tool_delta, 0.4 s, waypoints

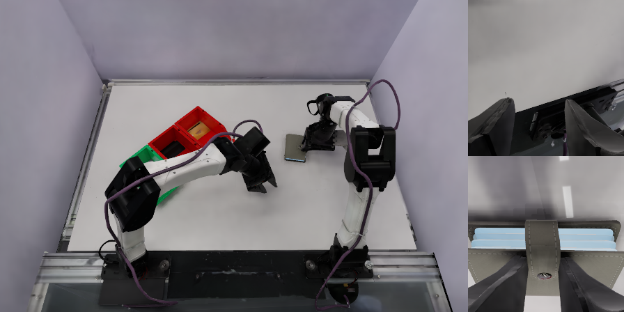R 264 911 580, -1 100 4, -16 4 -99, 20. L 107 831 385, 50 85 14, 82 -52 24, 36. Camera 948, 0 86 51, 100 0 0

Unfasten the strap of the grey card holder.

R513572491494500478488 L500513524501499500464
